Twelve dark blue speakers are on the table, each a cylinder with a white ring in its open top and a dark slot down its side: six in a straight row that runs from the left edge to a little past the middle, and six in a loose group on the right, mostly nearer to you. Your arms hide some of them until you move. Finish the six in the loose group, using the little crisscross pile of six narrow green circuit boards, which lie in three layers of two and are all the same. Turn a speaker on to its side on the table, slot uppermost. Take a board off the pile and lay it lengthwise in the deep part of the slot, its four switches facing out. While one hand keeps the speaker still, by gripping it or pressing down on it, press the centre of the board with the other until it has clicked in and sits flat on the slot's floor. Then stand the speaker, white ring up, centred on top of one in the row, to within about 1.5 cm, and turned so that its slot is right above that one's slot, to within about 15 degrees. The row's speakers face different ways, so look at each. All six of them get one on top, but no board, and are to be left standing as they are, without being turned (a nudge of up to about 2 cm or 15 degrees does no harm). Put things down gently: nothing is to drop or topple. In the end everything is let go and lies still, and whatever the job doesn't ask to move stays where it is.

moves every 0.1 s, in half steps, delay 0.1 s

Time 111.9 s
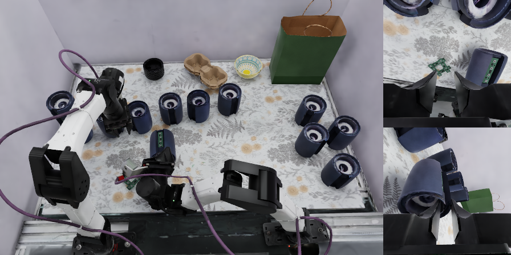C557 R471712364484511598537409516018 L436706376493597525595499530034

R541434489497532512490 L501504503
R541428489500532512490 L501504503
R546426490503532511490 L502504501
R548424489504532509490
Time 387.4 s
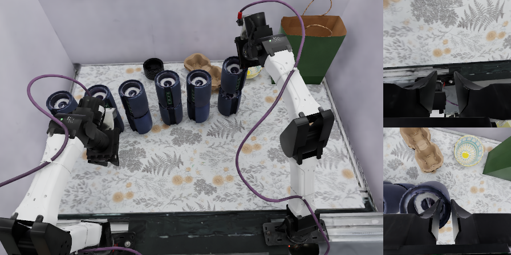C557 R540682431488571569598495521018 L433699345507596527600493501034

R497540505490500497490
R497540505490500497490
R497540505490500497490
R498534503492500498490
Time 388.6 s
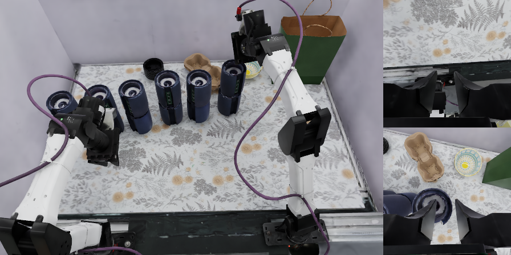C557 R538680437487565575598496521035 L433699345507596528600493501034

R512572463468502491500
R514572464470502492500
R512564468473500491500
R510554476479500492500
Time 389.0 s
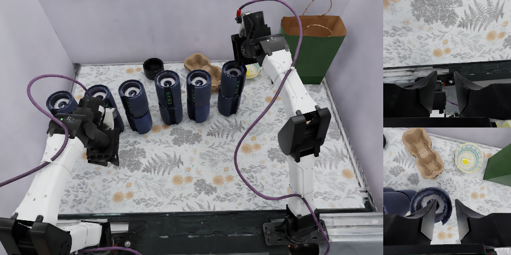C557 R539683435488569571598496521035 L433699345507596528600493501034

R506522482489500496500
R504494489498500499500
R505468491506500501500
R505450491511500502500
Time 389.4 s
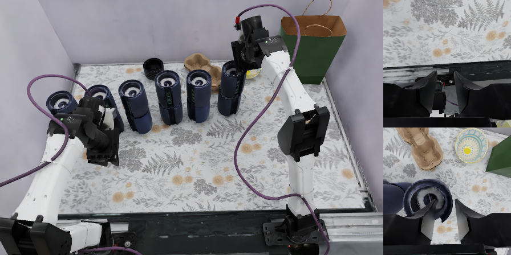C557 R540688432489575566598495521035 L433699345507596528600493501034

R504436489514500504500
R504424486516500505500
R508404475518500506500
R511390462516500505500
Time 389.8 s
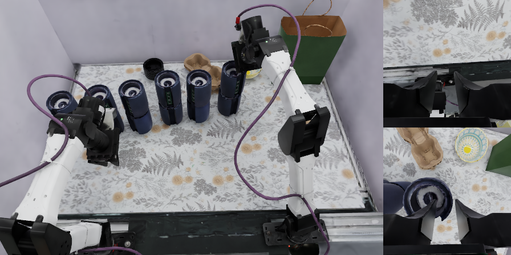C557 R540687431489575565598495521035 L433699345507596528600493501034

R518392438516500505500
R522398420516500505500
R521416424516500505500
R520428423516500505500
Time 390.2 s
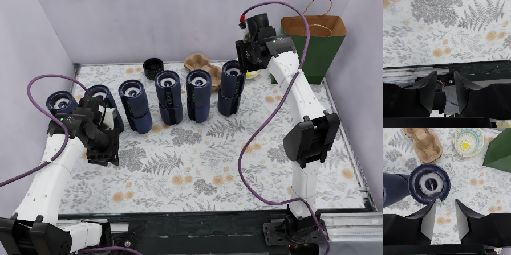C557 R542680423489575566598496521035 L433699345507596528600493501034

R519444432516500505500
R518460434512500503500
R513458459514500504500
R508452470519500504500
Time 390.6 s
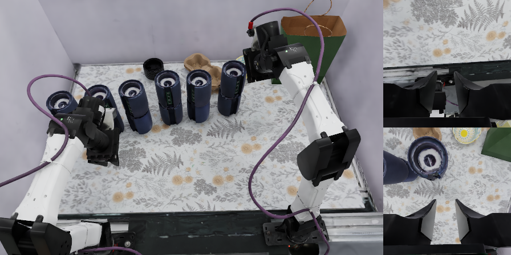C557 R546676410489575565598496521035 L433699345507596528600493501034

R508456475518500506500
R508464470514500504500
R506460474514500504500
R504458481516500505500
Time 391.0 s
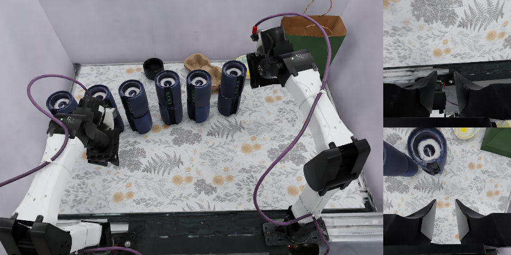C557 R547675404489574566598496521035 L433699345507596528600493501034

R504462486514500504500
R503468488514500504500
R503468488514500504500
R502470485512500503500
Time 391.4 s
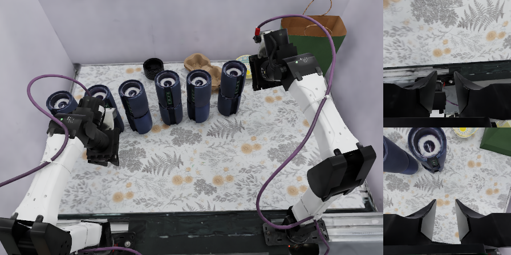C557 R548674401489574567598496521035 L433699345507596528600493501034

R503464488514500504500
R499464495514500504500
R499468497514500504500
R496470502512500503500
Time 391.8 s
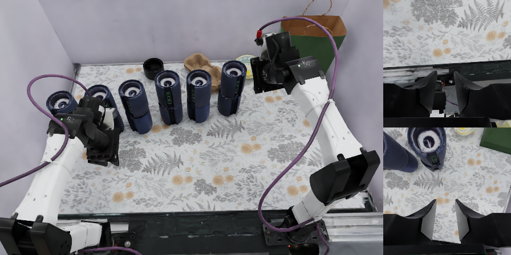C557 R549674399489573567598496521035 L433699345507596528600493501034

R496472502512500503500
R497468505512500503500
R497470505512500503500
R497470505512500503500
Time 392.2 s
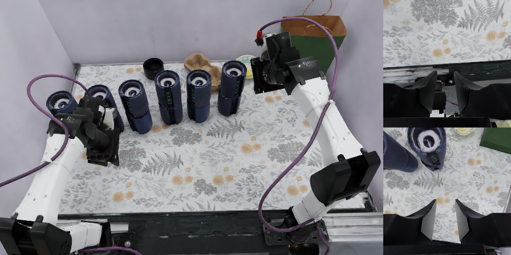C557 R549674398489573567598496521035 L433699345507596528600493501034

R498474503512500503500
R498480503508500502500
R498492503
R500504504
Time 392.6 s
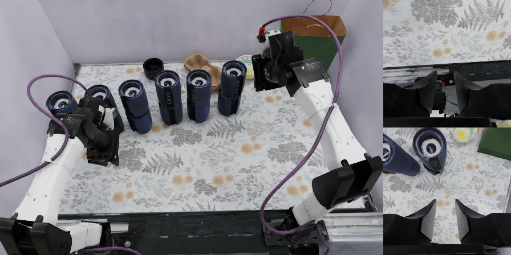C557 R549669399488569571598496521035 L433699345507596528600493501034

R501506503
R501508503
R501506503
R501506503
R499506502
R499506502
R499506502
hold
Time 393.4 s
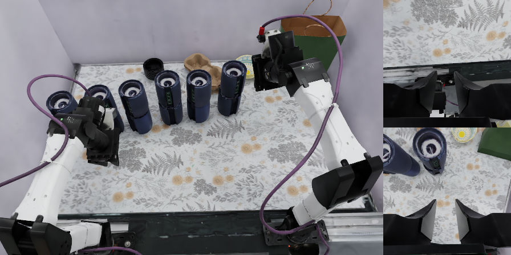C557 R549670399488569571598496521035 L433699345507596528600493501034

hold
hold
hold
hold
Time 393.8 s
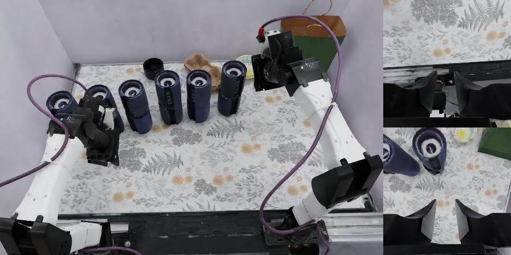C557 R549670399488569571598496521035 L433699345507596528600493501034

hold
hold
hold
hold
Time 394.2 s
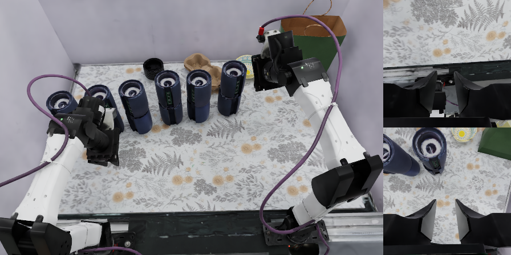C557 R549670399488569571598496521035 L433699345507596528600493501034

hold
hold
hold
hold
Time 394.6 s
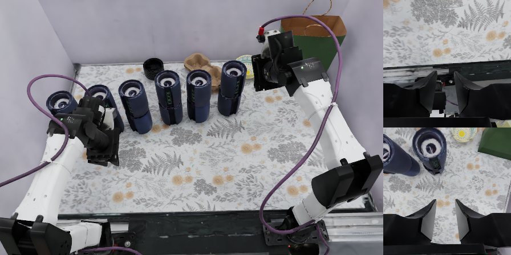C557 R549670399488569571598496521035 L433699345507596528600493501034

done
